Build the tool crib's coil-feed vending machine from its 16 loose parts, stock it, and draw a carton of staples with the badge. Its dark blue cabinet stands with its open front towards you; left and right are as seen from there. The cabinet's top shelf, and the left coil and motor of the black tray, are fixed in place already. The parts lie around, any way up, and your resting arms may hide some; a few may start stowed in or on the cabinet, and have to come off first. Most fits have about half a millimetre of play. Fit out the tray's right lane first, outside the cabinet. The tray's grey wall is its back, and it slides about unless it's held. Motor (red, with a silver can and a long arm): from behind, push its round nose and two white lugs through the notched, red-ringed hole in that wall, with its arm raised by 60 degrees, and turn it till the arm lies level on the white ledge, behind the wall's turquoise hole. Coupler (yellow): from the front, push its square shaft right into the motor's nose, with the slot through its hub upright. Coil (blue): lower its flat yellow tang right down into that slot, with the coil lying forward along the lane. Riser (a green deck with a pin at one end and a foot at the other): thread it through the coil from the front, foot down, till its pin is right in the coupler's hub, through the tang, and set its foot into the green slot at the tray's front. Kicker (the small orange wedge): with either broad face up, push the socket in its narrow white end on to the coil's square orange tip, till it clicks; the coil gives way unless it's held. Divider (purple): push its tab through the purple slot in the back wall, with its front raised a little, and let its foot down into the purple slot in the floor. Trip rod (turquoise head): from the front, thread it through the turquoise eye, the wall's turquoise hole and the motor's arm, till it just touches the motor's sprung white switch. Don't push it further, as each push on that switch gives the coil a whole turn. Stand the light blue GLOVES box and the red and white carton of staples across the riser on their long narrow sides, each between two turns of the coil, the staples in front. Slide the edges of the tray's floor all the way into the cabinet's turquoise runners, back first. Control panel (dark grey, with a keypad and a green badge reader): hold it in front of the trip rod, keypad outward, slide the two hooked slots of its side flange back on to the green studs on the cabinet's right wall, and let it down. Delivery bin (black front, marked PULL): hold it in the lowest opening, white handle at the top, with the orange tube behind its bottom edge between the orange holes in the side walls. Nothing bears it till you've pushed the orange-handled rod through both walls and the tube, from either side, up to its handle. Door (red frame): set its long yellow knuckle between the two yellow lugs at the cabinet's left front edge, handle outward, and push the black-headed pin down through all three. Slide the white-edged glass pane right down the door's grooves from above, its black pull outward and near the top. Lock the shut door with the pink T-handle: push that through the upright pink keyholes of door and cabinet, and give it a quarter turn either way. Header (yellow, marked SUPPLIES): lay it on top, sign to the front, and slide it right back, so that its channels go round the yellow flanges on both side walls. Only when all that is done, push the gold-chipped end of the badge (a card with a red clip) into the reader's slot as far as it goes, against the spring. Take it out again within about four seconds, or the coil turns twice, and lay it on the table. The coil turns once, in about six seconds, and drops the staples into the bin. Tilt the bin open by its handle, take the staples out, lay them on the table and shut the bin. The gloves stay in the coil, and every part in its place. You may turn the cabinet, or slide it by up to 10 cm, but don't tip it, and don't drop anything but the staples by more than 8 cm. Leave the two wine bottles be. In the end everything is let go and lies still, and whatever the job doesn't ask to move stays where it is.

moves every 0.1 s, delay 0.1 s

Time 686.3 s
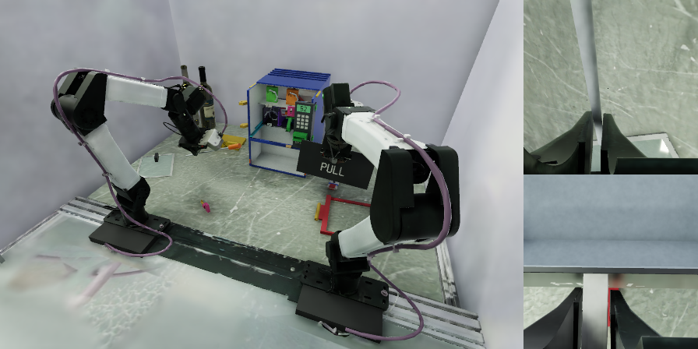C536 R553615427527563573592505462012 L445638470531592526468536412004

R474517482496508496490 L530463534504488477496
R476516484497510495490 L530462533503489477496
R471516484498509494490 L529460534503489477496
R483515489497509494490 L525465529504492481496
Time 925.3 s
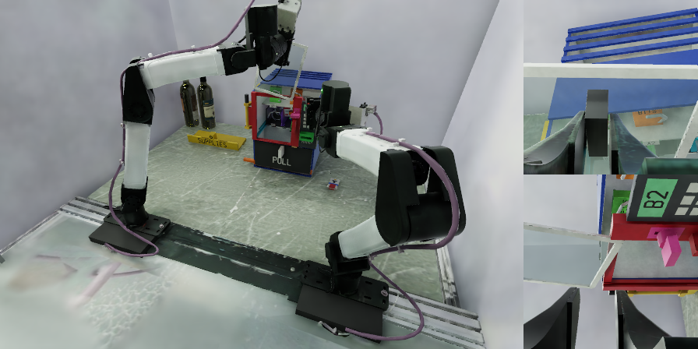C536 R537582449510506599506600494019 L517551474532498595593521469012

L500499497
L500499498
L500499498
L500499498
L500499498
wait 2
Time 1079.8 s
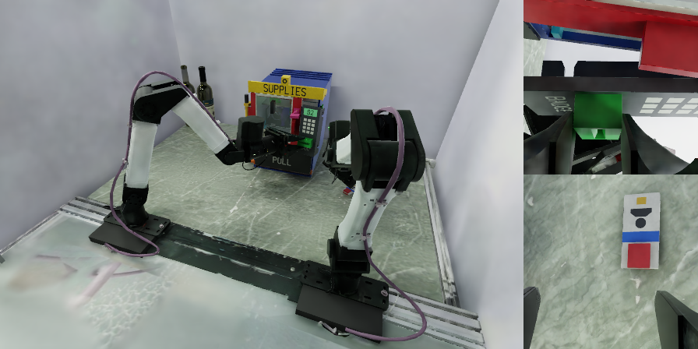C536 R569639444546555569563535430069 L533619459577511563505401511026

R482454511523496524500
R481452511523496523500
R481450512524495523500
R482448511525495523500
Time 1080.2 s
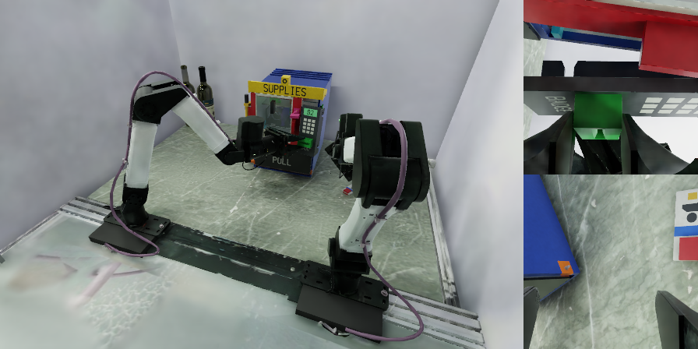C536 R566629445534551579554558440070 L533619459577511563505401511026

R483447511525495523500
R483444512526496523500
R483441512527496523500
R483439512528495523500
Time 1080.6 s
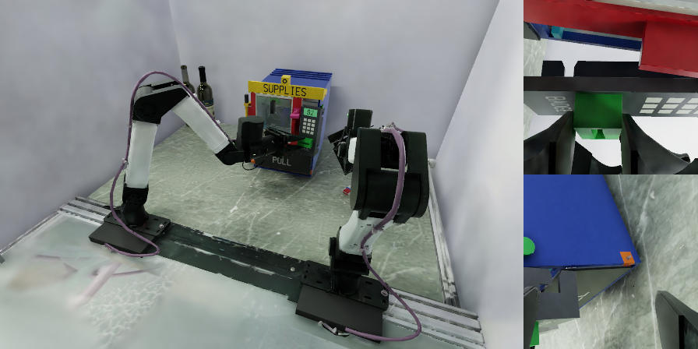C536 R563620446523543587540577451070 L533619459577511563505401511026

R484437511529495523500
R484436510530495522500
R487446508524496516500
R490455506519497510500
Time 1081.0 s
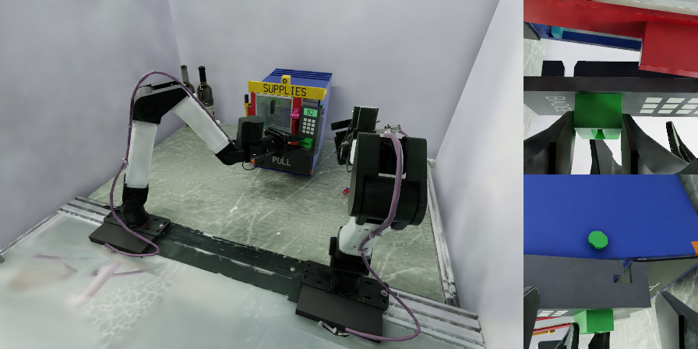C536 R560610449515530594522592467070 L533619459577511563505401511026

R494464504514498505500
R495469503512498502500
R496471502511498501500
R496472502511498500500
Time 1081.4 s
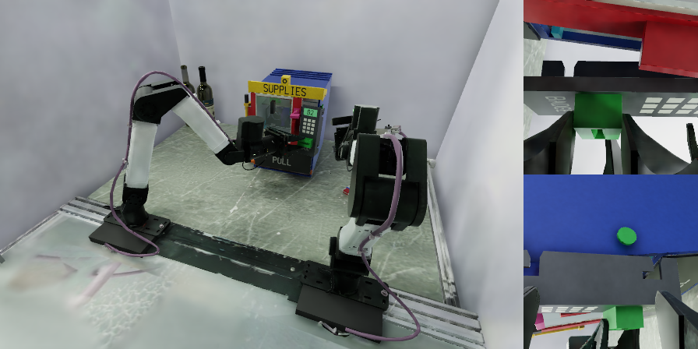C536 R559607449513526596516595472070 L533619459577511563505401511026

R496475501509498499500
R498481501507498499500
R499490501504499499500
R499495502
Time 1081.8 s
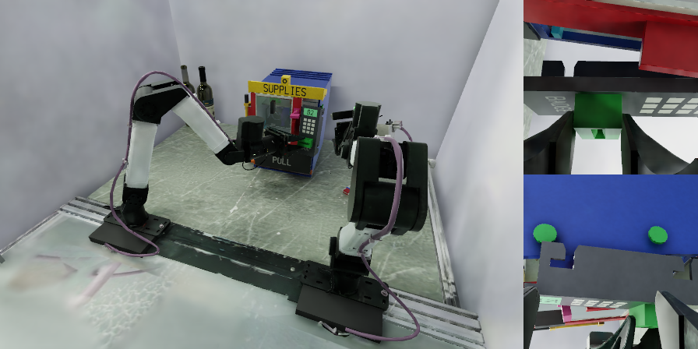C536 R558601449511518598517597480070 L533619459577511563505401511026

hold
hold
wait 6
L498498497502497499490
L497496495504495499490
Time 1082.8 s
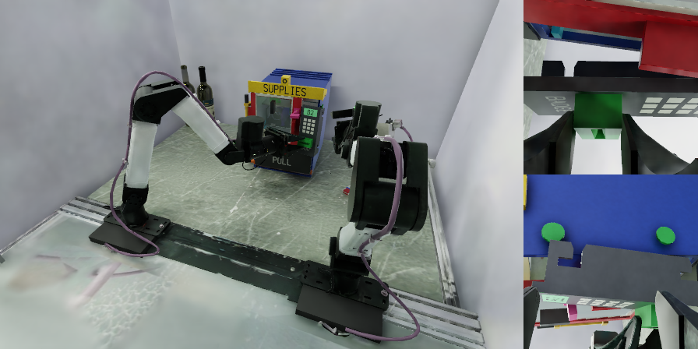C536 R558600450511517598517597482070 L533619459577511563505401511026

L496495492505493498490
L496494492505493498490
L496490494508488496490
L495485498512483495490
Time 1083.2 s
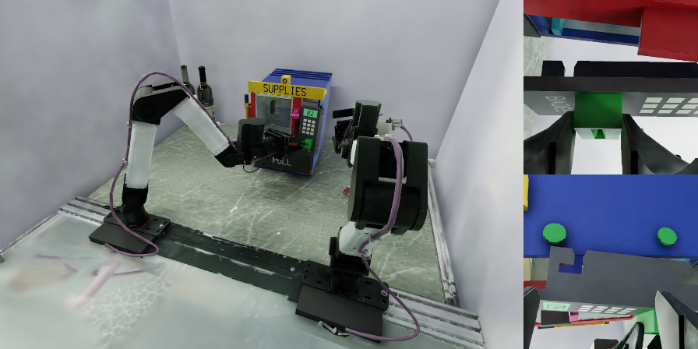C536 R558600450511516598517597482070 L533618457574509567505400508026

R501502499 L494488501510485495490
R501502499 L496495502507489497490
L497504505503493499490
L499510504502495501490
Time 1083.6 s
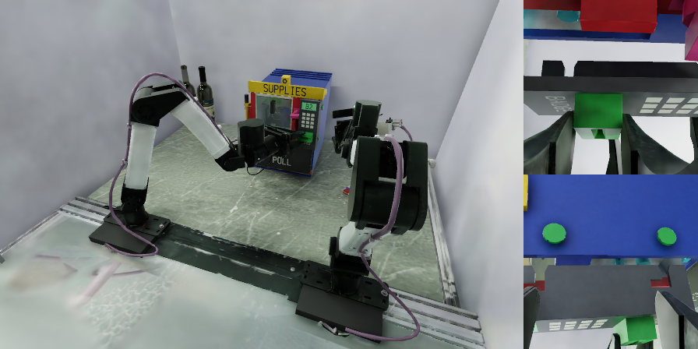C536 R558600450511517598517597482070 L532612456567499575499400500026

L500512502501497502490
L501513502501497501490
L500512503
L500511502
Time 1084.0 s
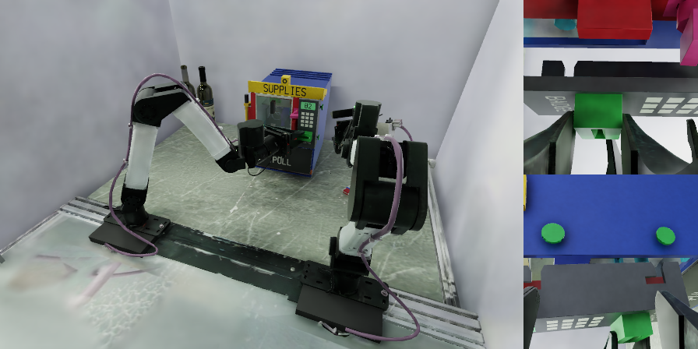C536 R558600450511517598517597482070 L532612456565497576498400498026

L499508502
hold
L501499498
L502499498
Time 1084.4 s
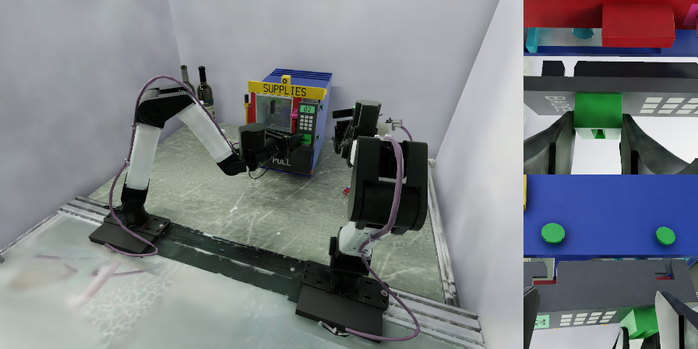C536 R558600450511517598517597482070 L531615457563498578499400498026

L502499498
L501499498
L501499498
L501499498
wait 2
L503500500
L506500501499501501490
L507500501
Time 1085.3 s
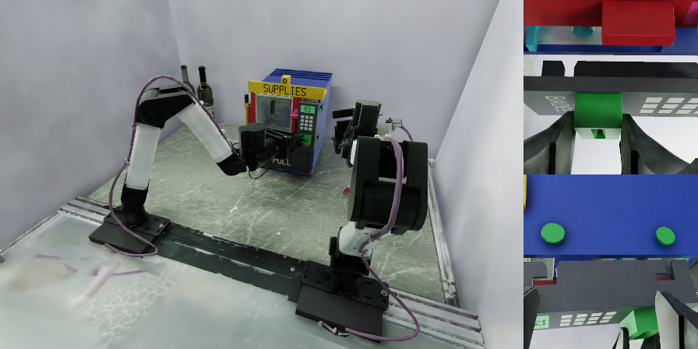C536 R558600450511517598517597482070 L531615457563499578500400498026

L507499501
L506498501
L504498501
L504499501
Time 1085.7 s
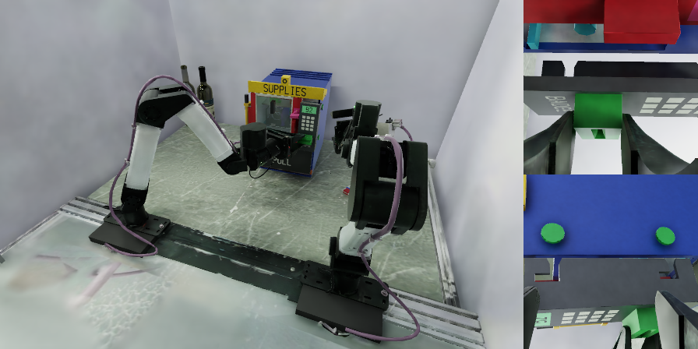C536 R558600450511517598517597482070 L532615457564500577501400499026

L504498501
L503498501
L502500501
L501503500
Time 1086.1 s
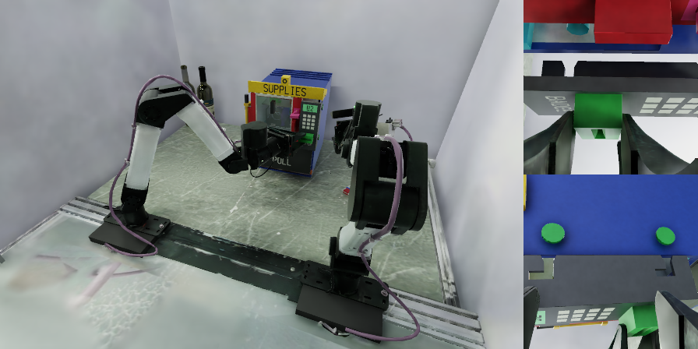C536 R558600450511517598517597482070 L533614457564499577500400499026

L500503500
L500502500
hold
hold
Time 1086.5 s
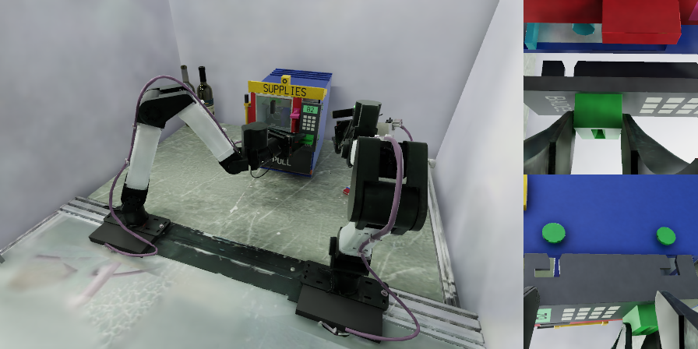C536 R558600450511517598517597482070 L533615457564500577501400499026

hold
L499500502
L498500504
L498500505
L498500505
L497500507500499500490
L496500508
